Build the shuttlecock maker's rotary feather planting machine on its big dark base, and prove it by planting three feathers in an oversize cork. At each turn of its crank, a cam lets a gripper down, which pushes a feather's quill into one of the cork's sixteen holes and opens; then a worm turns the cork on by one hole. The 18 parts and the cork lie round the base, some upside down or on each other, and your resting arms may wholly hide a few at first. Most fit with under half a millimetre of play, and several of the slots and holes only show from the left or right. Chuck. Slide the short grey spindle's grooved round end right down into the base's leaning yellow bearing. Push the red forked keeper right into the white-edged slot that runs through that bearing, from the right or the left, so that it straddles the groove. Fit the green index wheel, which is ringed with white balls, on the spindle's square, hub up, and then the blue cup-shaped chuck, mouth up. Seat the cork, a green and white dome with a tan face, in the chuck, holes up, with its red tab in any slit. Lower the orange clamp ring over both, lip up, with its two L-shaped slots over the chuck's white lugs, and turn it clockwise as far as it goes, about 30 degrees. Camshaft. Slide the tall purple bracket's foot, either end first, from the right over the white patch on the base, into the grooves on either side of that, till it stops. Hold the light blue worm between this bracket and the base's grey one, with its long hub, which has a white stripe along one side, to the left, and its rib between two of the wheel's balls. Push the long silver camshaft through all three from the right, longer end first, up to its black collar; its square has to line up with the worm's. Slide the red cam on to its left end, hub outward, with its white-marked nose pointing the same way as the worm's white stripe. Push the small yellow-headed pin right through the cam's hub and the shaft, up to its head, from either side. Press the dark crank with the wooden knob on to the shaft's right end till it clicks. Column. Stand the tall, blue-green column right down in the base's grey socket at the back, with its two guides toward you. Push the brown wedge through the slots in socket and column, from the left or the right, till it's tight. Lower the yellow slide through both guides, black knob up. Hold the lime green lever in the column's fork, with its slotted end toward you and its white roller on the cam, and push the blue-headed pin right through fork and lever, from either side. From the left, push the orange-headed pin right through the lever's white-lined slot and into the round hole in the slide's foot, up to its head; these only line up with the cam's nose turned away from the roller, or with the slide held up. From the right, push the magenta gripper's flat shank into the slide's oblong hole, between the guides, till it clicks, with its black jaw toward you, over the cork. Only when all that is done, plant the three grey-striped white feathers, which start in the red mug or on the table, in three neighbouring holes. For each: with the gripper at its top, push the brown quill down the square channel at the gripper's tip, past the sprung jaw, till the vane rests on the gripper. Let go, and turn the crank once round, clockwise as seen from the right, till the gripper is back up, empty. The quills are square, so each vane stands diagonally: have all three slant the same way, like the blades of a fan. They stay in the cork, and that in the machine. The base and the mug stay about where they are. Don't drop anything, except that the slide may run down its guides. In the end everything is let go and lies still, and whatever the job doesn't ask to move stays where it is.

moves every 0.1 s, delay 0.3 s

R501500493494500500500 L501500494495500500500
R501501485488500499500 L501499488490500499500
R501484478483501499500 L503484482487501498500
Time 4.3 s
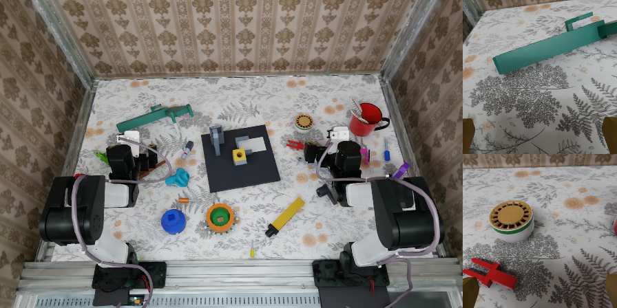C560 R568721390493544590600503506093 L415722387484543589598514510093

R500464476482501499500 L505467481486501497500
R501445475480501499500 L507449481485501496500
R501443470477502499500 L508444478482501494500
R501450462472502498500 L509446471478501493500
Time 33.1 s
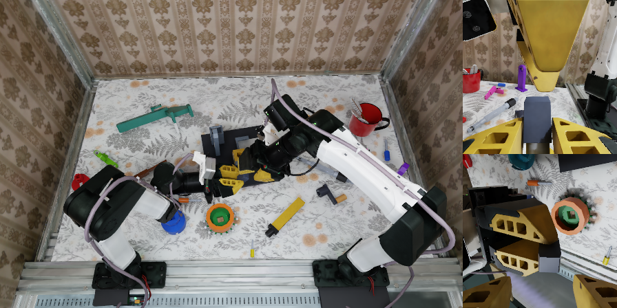C560 R504685341438578490578562496044 L502689342599486502501489401018

R502504503501502495500 L500497500
R502506502501502496500 L500497500
R501507503501502496500 L499497500
R501508503501502496500 L500498499
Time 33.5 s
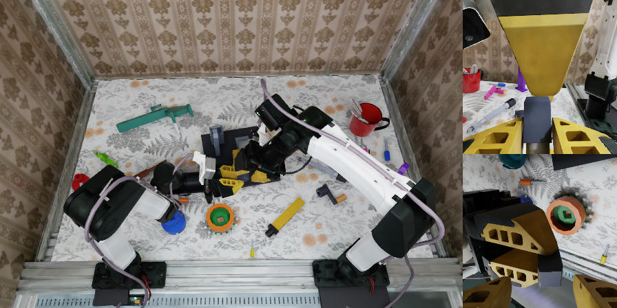C560 R502687342442580488581558494044 L502689342599486502501489401018

R502510502501502496500 L500497499
R503512502501502496500 L500497500
R504512502501501496500 L499498500
R504509502501501496500 L499497500
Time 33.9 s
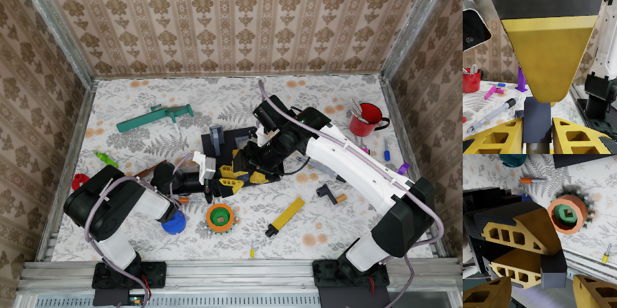C560 R501687341442580487581558494044 L502689342599486502501489401018

R504506503502502496500 L500497499
R504506503502502496500 L500497500
R505506503502502496500 L500498500
R505506504502502496500 L499498500
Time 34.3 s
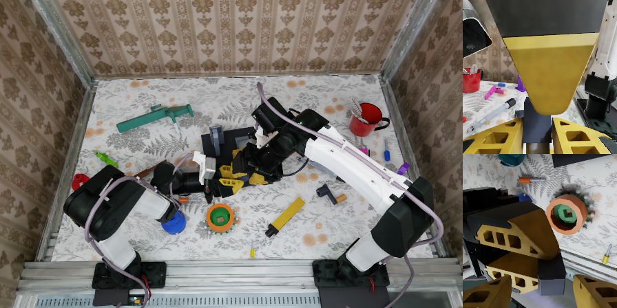C560 R501689341442580487581558494044 L502689342599486502501489401018

R505505503501501497500 L500497499
R504504502 L500497500
R503503501 L499497500
R502502500 L499497500
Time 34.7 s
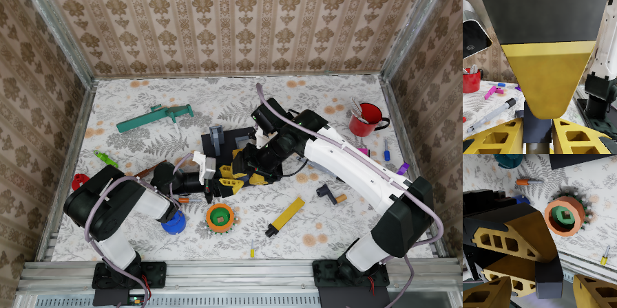C560 R501689341443581488582556494044 L502689342599486502501489401018

L500497500
L500497499
L500497499
L499497500
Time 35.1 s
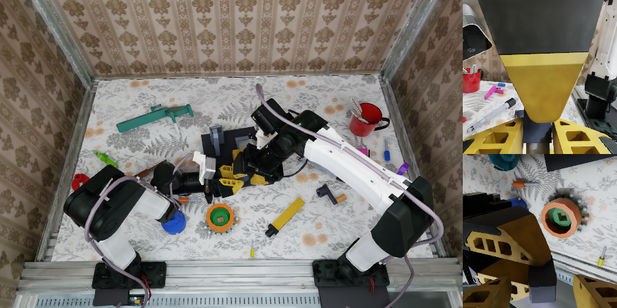C560 R501690341444582489583555494044 L502689342599486502501489401018

L500497499
L500497499
L500497500
L499497499
L499497499
L500497499
L500497499
L500497499
L499497500
L499497500
L499497499
R500500500500500500460 L500497499
R500500500500500500460 L500497499
R500500500500500500477 L499497500
R500500500500500500483 L499497500
R500500500500500500483 L500497499
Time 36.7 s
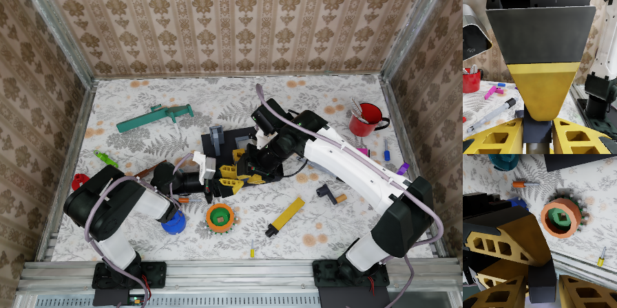C560 R501690341444582489583555494020 L502689342599486502501489401018

R500500500500500500483 L500497499
L500497500
L499497500
L499497499
L500497499
L500497500
L500497500
L499497500
L500497499
L500497499
L500497499
L499497500
L499497500
L500497499
L500497499
L500497500
L499497500
L499497499
L500497499
L500497500
L500497499
L499497499
L500497499
L499497500
L500497499
L499497500
L499499498500501500514
L499501497499502500508
L490503496496503502506
L481506496493503504500
L472510500490501506500
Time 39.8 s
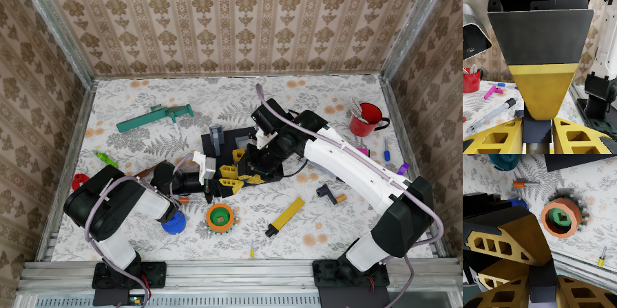C560 R501690341444582489583555494018 L502689342599486502501489401023

L469510502488500508500
L477508507486497508500
L485513513482495510500
R503500504500504495490 L491522518475493513500
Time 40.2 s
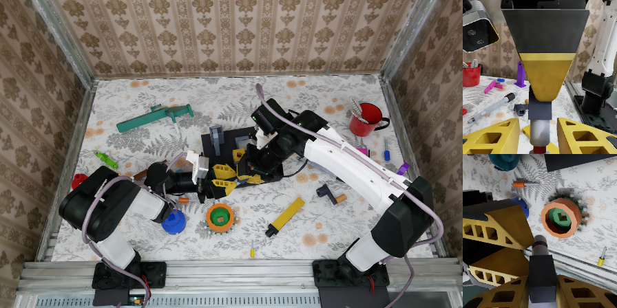C560 R501690341444582489583555494018 L496689342599488502501487401025

R507500509500508491490 L493530524469491515500
R507502517501513487490 L492530530465488517500
R504499524503516486490 L492527535463484518500
R501499528505519485490 L490528535462481519500
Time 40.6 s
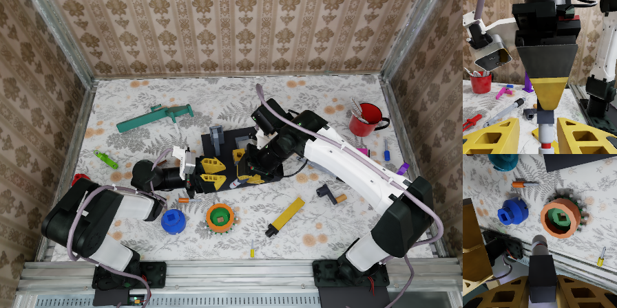C560 R502691342446583489584554493018 L490684344599487506505490401025

R500500530506520484490 L489533532460479521500
R501502530507522484490 L486539527458479523500
R502503531508523484490 L484543523458478524500
R502502531510524485490 L481546515458478526500
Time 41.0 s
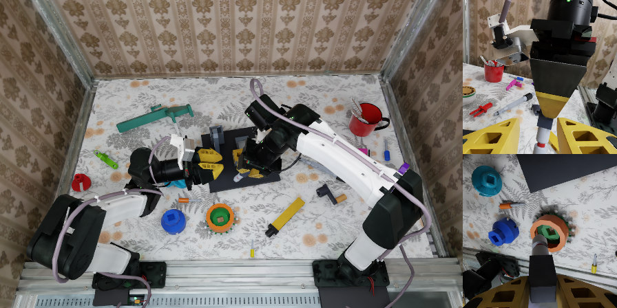C560 R503693348456590497589543482018 L489681351598494517515477404025

R501501533511524486490 L478549508458479528500
R501501534513524487490 L475552500459479530500
R501501535514524488490 L471555493459480531500
R500503533515523489490 L468557486460481533500
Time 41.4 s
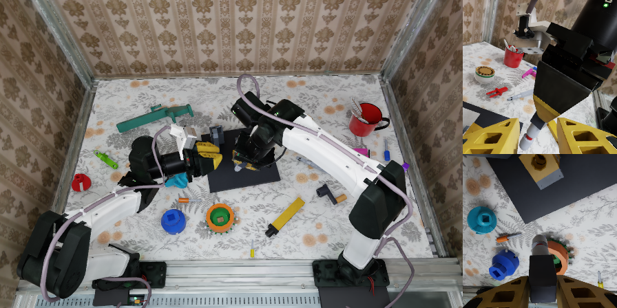C560 R502695356469595509589532468018 L487681357595507531531463413025

R498505533515522491490 L464558479461482534500
R499509529512517494490 L461557471462484535500
R498512528510511497490 L459556464463486535500
R498512523508507499490 L456554457464488535500
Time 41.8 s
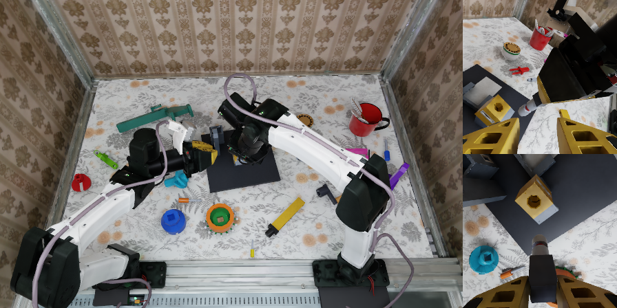C560 R502699364484596522585524454018 L483685361586527543551453428025

R499516518506504499490 L454552452465490535500
R500513513504503498490 L462545455470494529500
R501508512504503498490 L460540451472495529500
R501502512504503499490 L456536447472495531500
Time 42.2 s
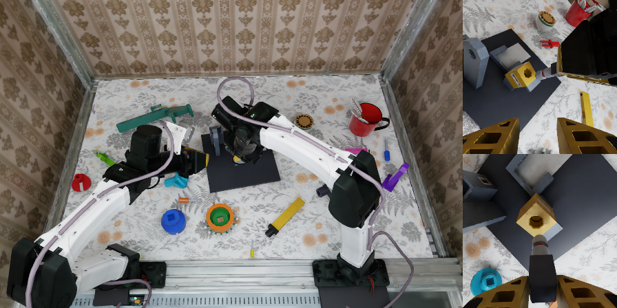C560 R501703368490596527582524448018 L476691360571552547570454446025

R501500511505503499490 L451532442471495534500
R502500510504503499490 L457527447475497528500
R502500510504503499490 L453526443474498529500
R502500508503503499490 L448525439473498532500
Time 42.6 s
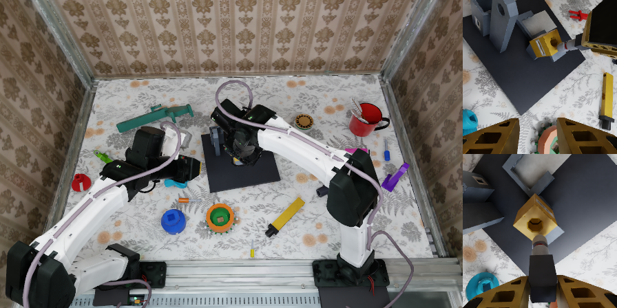C560 R501706369490596527582523448018 L469697356556570544582461457025

R502501506503503499490 L454521443475499528500
R501500504 L453517442475500528500
L456517444476500525500
L455513442476501526500
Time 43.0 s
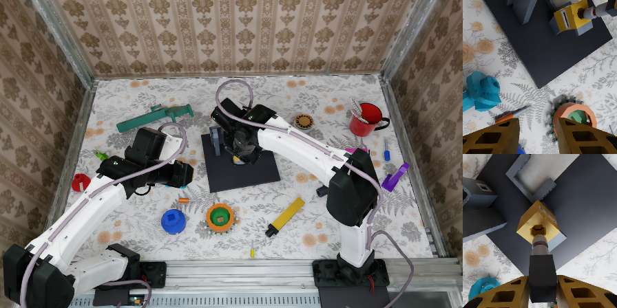C560 R501706371491595530582524448018 L463699351542582539589471464025

L456511443477502526500
L457509443477502525500
L459509445478502523500
L460509446478502522500
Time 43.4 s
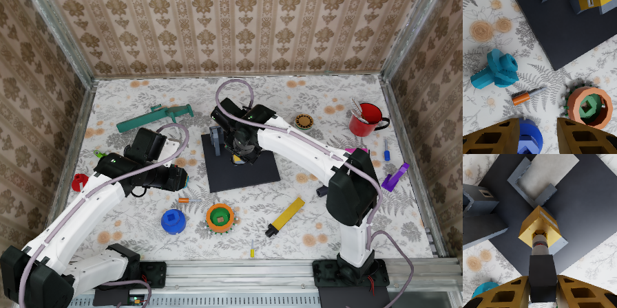C560 R502706372492595532581525447018 L458700348531588535593480468025

L462509447478502521500
L463507448479502520500
L464507449479502520500
L463507448479502519500
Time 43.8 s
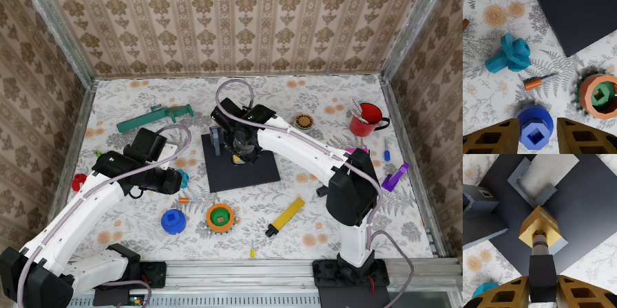C560 R502706372492595532581525447018 L454699345523592532594487469025

L464507449479502519500
L466507450479502518500
L468506452480502516500
L470505454481503515500
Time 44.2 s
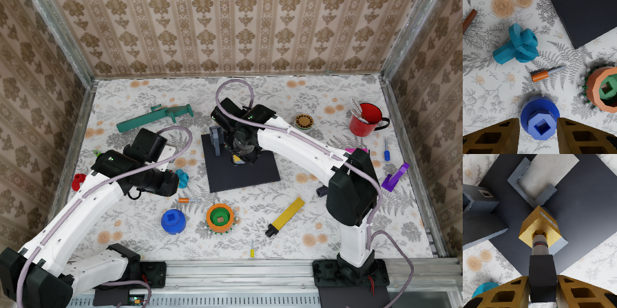C560 R502706372492595532581525447018 L452699343518594530595491470025

L471505454481503515500
L471505454481502515500
L471505455481502515500
L472507455481502514500
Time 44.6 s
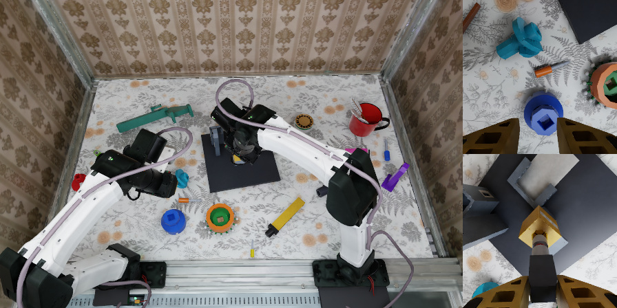C560 R502706372492595532581525447018 L451700342516594529595493470025

L474509456481502513500
L477509458481501511500
L479508461483501510500
L482507465484500508500
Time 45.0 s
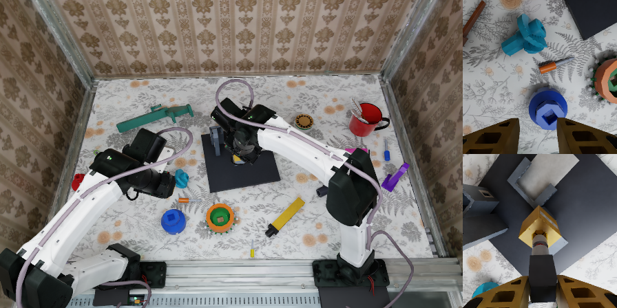C560 R502706372492595532581525447018 L449699341513595528595496469025

L484507468486500507500
L486506472488500506500
L488505476489500505500
L490505480491500504500
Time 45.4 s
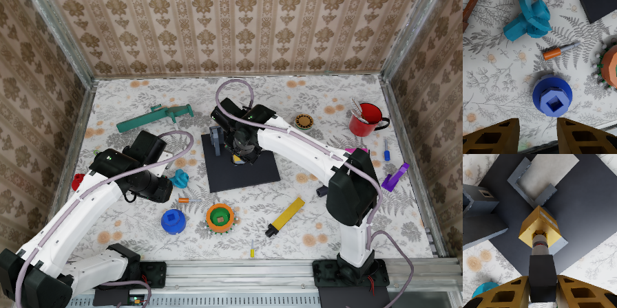C560 R502706372492595532581525447018 L447700338509597523595498469025

L492504485492500504500
L495503489494500502500
L497502493496500502500
L499502496
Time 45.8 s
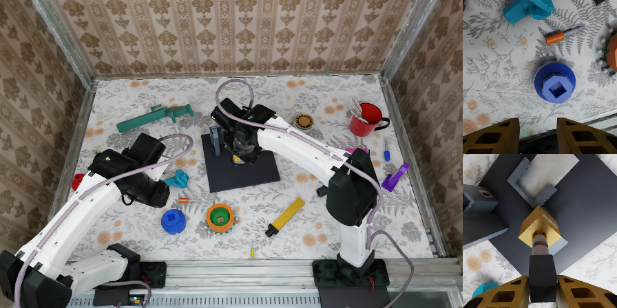C560 R502706372492595532581525447018 L445700334507598517595499469025

hold
hold
hold
hold
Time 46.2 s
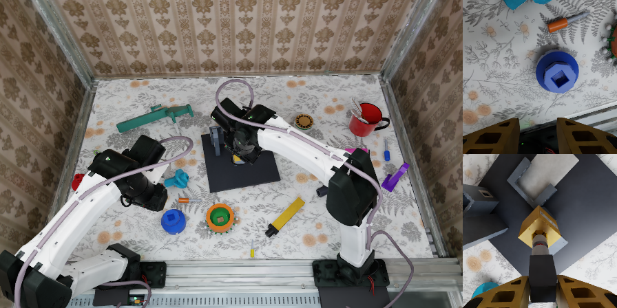C560 R502706372492595532581525447018 L444701331505599514595500468025

R500502500
R499503500
R499503500
R499503501
R498503502
R498502503
R496501504
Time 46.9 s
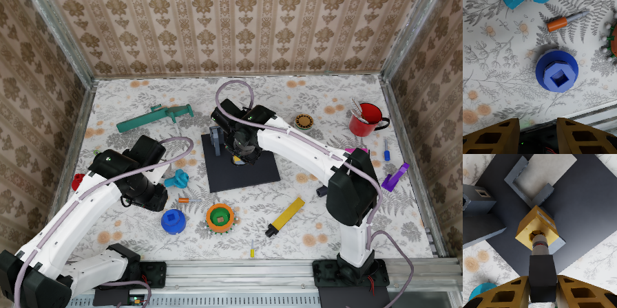C560 R502707371493595531581524446018 L444701331505599513595500468025

R496501504
R497502504
R497502504
R497501503
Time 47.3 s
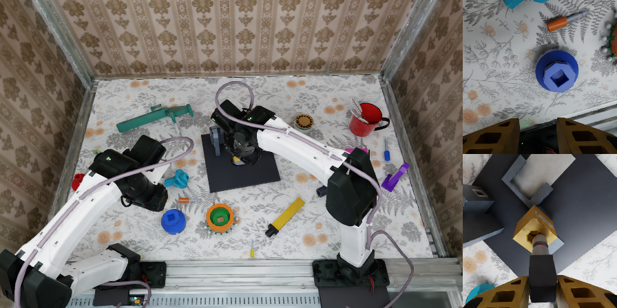C560 R502708371493595531581523446018 L444701331504599513595500468025

R497500503
R498500503
R498500503
R498500503
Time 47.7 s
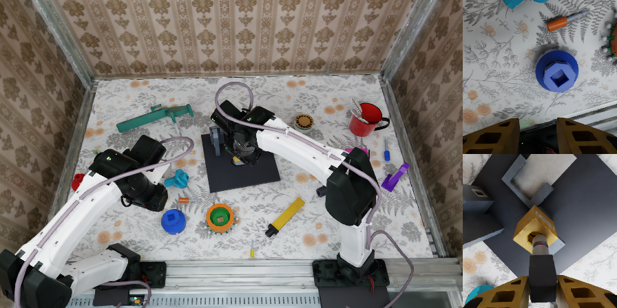C560 R502708371493595531581523446018 L444701331504599513595500468025

R498499503
R498499503
R498499503
R498499503
R498500503
R498500503
R498500503
R500496499500500501490
R502492496499500500490
R500492498
R497493500498498500490
R498493500
R500493499498499500490
R502493496
R502492496
R501493496
R501494497
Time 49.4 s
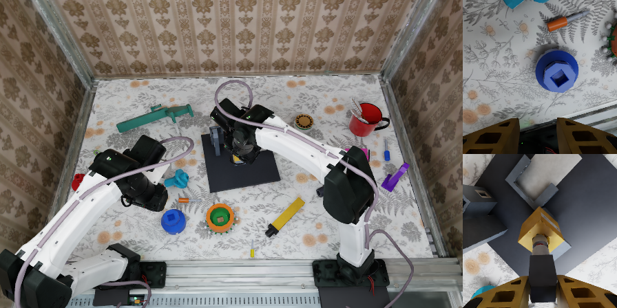C560 R501708373492595530581524446018 L444701331504599513595500468025

R501496497
R501497497
R501498498
R501498498
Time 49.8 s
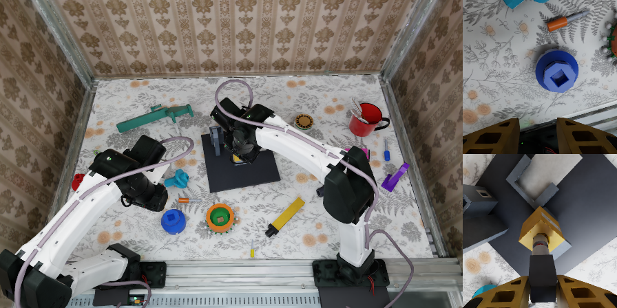C560 R501708373492595530581524446018 L444701331504599513595500468025

R501498498
R501498498
R501497498
R501497498
R501497498
R501497498
R501497498
R501497498
R501498498
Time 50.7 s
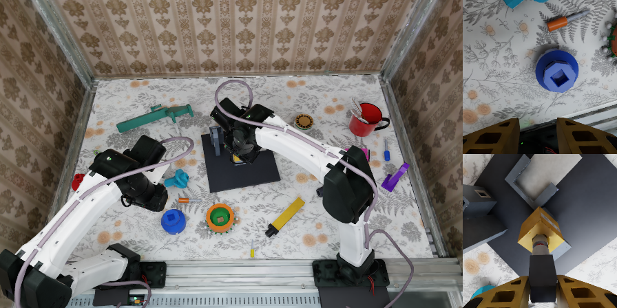C560 R501709373492595530581524446018 L444701331504599513595500468025

R501499498
hold
hold
R499502498501500499509
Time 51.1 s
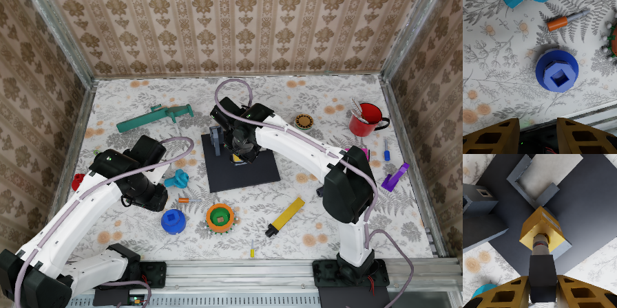C560 R501708373492595530581524447018 L444701331504599513595500468025

R498504496502500497500
R498504496502500497500
R501506499502501497500
R503509501502502497500
R505510502502502496500
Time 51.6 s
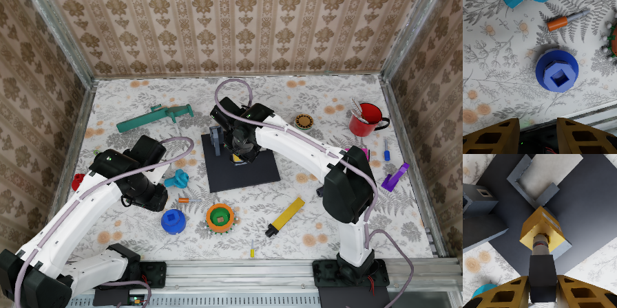C560 R501708373492595530581524447018 L444701331504599513595500468025

R505513502501502496500
R505516502501502496500
R505518503501502496500
R505518503501502496500
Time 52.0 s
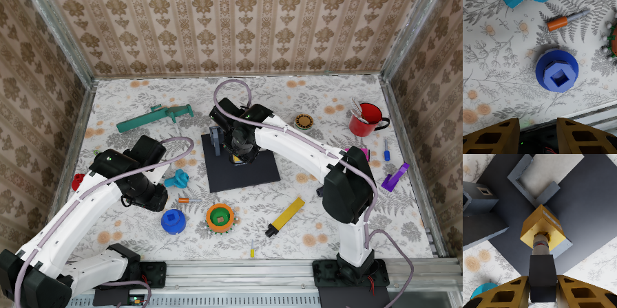C560 R500708373492595530581524447018 L444701331504599513595500468025

R504518503501502497500
R504519503500501497500
R504517502500501497500
R504518502
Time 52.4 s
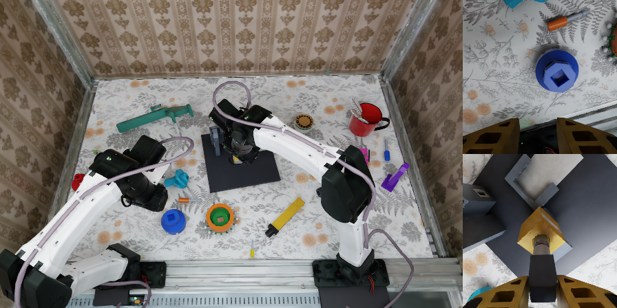C560 R501710373493595530582523447018 L444701331504599513595500468025

R503519502
R503518502
R503519502
R503519502
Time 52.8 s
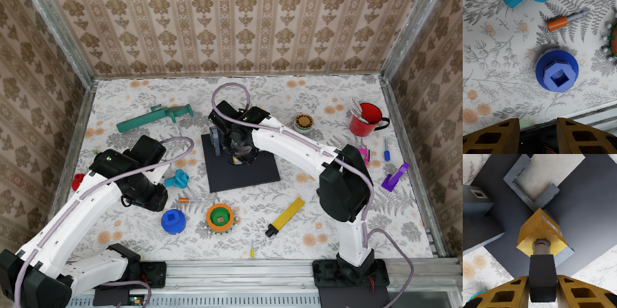C560 R500712374494595530582522447018 L444701331504599513595500468025

R504517501
R503518502
R503521503
R503521503
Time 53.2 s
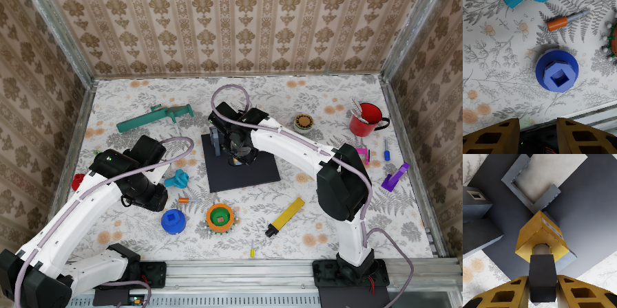C560 R500714374494595530582522447018 L444701331504599513595500468025

R500500500500500500500
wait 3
R502502501500499503500
R505503501499498505500
R507504501498498507500
R508505501499498507500
R505504498502499503500
R503504496504501500500
R502504495506502497500
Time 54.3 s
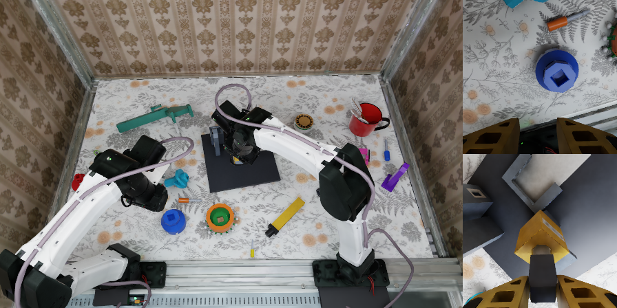C560 R500714375489595528582524448018 L444701331504599513595500468025

R500504497504503494500
R499502499502504492500
R499501499501505493500
R500500502498504494500
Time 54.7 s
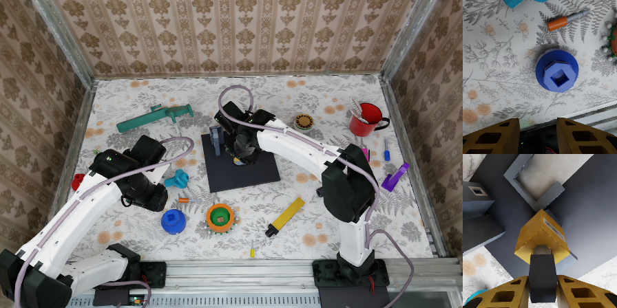C560 R500715374488595529582526449018 L444701331504599513595500468025

R501500504497503496500
R502499505495503498500
R504499505496502502500
R505499504497500507500
